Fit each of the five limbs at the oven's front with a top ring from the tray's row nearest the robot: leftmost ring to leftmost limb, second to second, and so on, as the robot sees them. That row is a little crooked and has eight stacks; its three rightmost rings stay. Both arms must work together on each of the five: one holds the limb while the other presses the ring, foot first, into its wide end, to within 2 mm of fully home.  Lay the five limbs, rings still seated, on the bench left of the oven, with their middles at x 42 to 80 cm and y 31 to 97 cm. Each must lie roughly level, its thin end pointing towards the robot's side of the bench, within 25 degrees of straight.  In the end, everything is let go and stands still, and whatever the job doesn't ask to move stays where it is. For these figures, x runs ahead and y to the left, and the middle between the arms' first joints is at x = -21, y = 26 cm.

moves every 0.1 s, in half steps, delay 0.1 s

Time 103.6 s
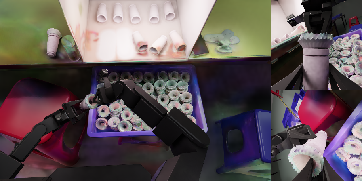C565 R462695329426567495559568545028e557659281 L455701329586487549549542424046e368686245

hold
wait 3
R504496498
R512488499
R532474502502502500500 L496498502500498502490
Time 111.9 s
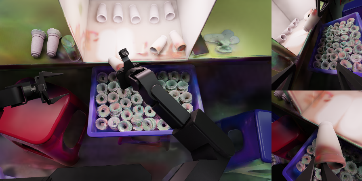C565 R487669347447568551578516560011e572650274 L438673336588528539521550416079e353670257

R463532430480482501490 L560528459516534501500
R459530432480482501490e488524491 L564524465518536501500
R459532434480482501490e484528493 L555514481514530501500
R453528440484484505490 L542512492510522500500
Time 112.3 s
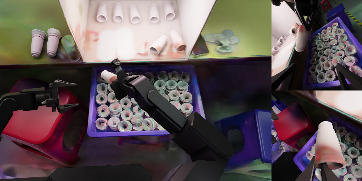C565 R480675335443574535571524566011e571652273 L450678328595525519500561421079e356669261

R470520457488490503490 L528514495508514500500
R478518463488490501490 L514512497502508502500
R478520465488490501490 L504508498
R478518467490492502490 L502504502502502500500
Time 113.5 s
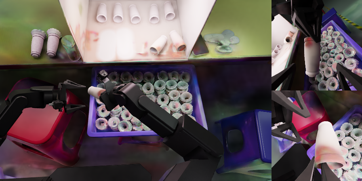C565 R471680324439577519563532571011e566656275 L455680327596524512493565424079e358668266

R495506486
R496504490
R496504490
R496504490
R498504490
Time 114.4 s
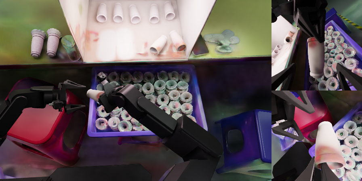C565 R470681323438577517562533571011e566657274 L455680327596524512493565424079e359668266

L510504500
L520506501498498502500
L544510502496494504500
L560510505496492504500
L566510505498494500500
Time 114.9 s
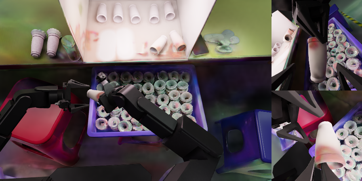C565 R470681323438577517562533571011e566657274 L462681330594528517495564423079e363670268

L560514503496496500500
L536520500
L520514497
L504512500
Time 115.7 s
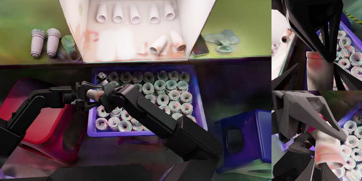C565 R471681323438577518562533571011e566657274 L471684330594529517495562422047e371673271

L498500502500498500460
L498500502502498500460
L500498500500500498460
hold
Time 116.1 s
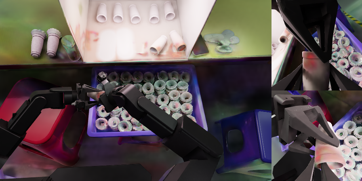C565 R471681323438577518562533571011e566657274 L471684330594528518496562422046e371673270

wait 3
R498500498500500500520
R500500498500500500520
R500500498500500500516
R502498504
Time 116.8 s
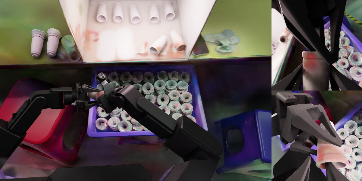C565 R470681322438577517562533571029e566657274 L471684330594528518496562422046e371673270

R502498504
R502498504
hold
R508492500
R514486499
R528470493500500498500 L494504500500496498490
R548460492500502494500 L490510500498494494490
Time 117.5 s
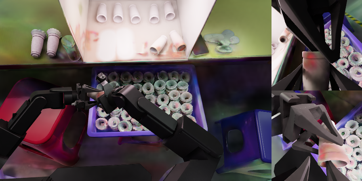C565 R472679321438577515561535571029e568656273 L471684330594528518497563422046e371675269

R561472491503504488500 L476524497495488482490
R563488491503504484500 L462536496493480474490
R555518491501504480506 L446560495489476475490
R549538490501506478506 L440566495487476475490
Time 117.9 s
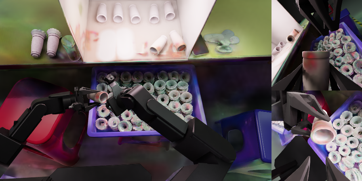C565 R483678318447583516566529569031e573651270 L468688329596510528517559421046e370680260

R537556488499504476500e514482497 L442560501489474473490
R531568481495504476500e508486498 L444556501489474471490
R529568487497504476500 L450554498487478475490
R526566493499504478500 L458550498487480477490
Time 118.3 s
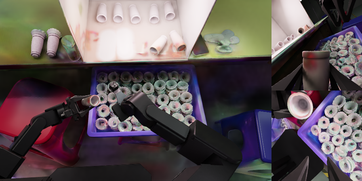C565 R489690315461591516572518567034e575650269 L458697329590493543540548422046e370685248

R524574493495506478500 L474528501493486484490
R520580491493506476500 L488518499494494492490
R514576495495504478500 L494504502
R506576492495502480500e475514521 L494500504
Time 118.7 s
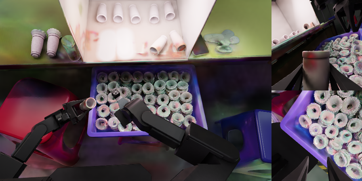C565 R494704313477596515576508564034e573652270 L455701329587488547547543423046e371688243

R510578494495504478500e473514523 L496500504
R512572503497504476500 L496498504
R504540508501504486500 L496500504
R502536506498502490500 L496500502
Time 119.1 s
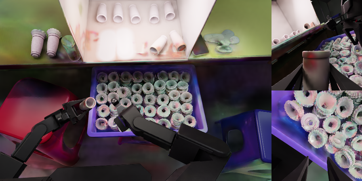C565 R495718311491599512579500562034e568656273 L455701329587488548548543423046e371688243

R506536510501502488500
R504540510501502486500e477502525
R502530508500502490500e481498525
R503520512500500492500
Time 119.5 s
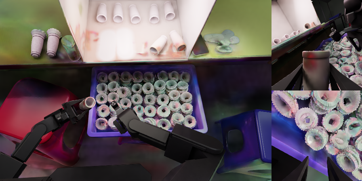C565 R497726309499600509579495562034e565657275 L455701329587488548548542423046e371688243

R501510524
R499508522
R499510518504502496500
R499510514e487494517
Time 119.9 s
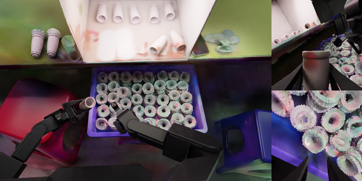C565 R497729311501600509580494560034e564658276 L455701329587488548548542423046e371688243

R497512512e487494519
R499502516
R501498518
R497498516
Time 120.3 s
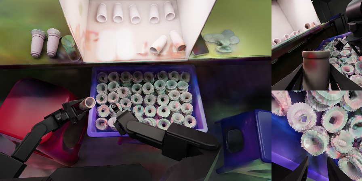C565 R497731310502600510579493560034e563658277 L455701329587488548548542423046e371688243

R497496516
R495496514
R495494514
R495494514
R497494514
R497494512
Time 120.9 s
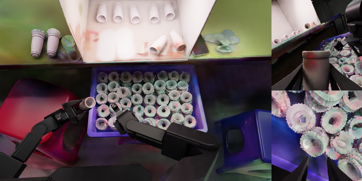C565 R497731311502599510579492560034e562658278 L455701329587488548548542423046e371688243

R500496508
hold
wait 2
R498506502
R500512502
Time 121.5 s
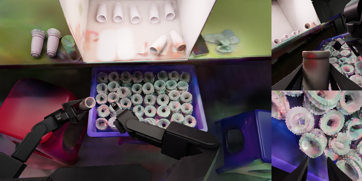C565 R497731313502599511580492560034e562658278 L455701329587488548548542423046e371688243

R500522502
R502532500
R502526496
R504524494
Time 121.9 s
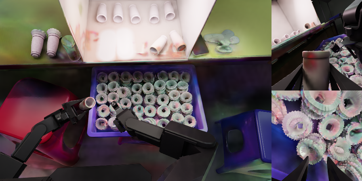C565 R497734315502599513580491560034e560658279 L455701329587488548548542423046e371688243

R502526492
R503526488
R503526484
R503528484
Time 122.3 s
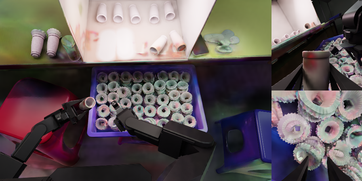C565 R497737316502599513580491560034e559659279 L455701329587488548548542423046e371688243

R503528484
R501524484
R503522484
R503522484
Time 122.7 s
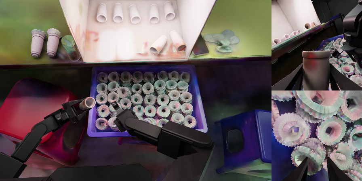C565 R497739317502599513580491560034e559660279 L455701329587488548548542423046e371688243

R503518484
R501516482
R501512482
R501512482
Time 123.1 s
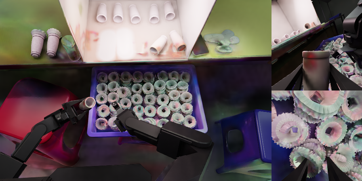C565 R497740317502599513580491560034e558660279 L455701329587488548548542423046e371688243

R501512482
R501512482
R501508488
R500504494
R500504494
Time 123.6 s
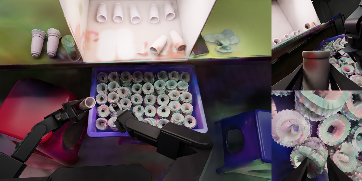C565 R497741315502599512580491560034e558661278 L455701329587488548548542423046e371688243

R500504494
R500504494
R500504494
R500504494
R500504494
R500504494
R500504494
R500504494
R500502494498500498482
R500504494498500498482
R500500500500498500492
hold
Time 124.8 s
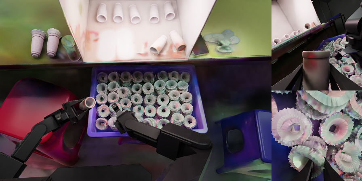C565 R497742314502599511580492560018e558661278 L455701329587488548548542423046e371688243

R504498502
R502498502
R502498502500500498482
R502498502500500498482
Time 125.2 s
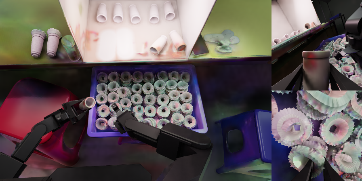C565 R497742314502599511580492560018e558661278 L455701329587488548549542423046e371688243

R502498502500500500484
R502498502500500500484
R502498502500500500484
R498488502
R498478502
R494454504498502508490
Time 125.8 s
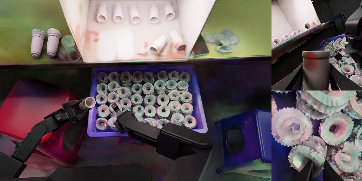C565 R497741314503599511580491559017e559660278 L455701329587488548549542423046e371688243

R490432506497502514490
R487416511497504522490
R481412517497504528490
R481410523497506530490
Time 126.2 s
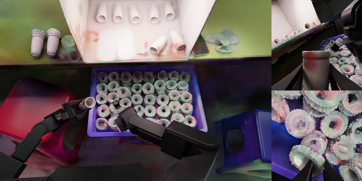C565 R496730313492600504582505557018e563657277 L455701329587488548549542423046e371688243

R479406529499506530490
R478406537503508528490
R484406545503510526490
R480408545501510526490
